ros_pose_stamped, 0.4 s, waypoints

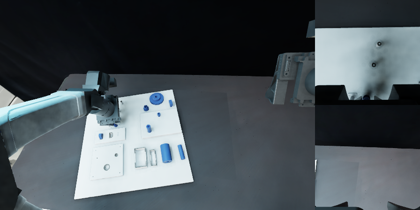R 342 -253 233, 74 -1 -67, -1 -100 0, 73. L 363 245 24, 40 8 -91, 18 -98 0, 22. Camera 90 9 561, 56 12 -82, 7 -99 -9
right_pose: {position: {x: 0.3416, y: -0.2534, z: 0.2330}, orientation: {x: 0.914, y: -0.003, z: 0.405, w: 0.004}}
right_gripper: {position: 0.0732}
left_pose: {position: {x: 0.3625, y: 0.2450, z: 0.0245}, orientation: {x: -0.973, y: -0.091, z: -0.209, w: 0.019}}
left_gripper: {position: 0.0219}

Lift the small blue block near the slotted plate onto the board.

right_pose: {position: {x: 0.3415, y: -0.2534, z: 0.2328}, orientation: {x: 0.915, y: -0.003, z: 0.404, w: 0.004}}
left_pose: {position: {x: 0.3629, y: 0.2454, z: 0.0244}, orientation: {x: -0.973, y: -0.091, z: -0.210, w: 0.020}}
left_gripper: {position: 0.0000}
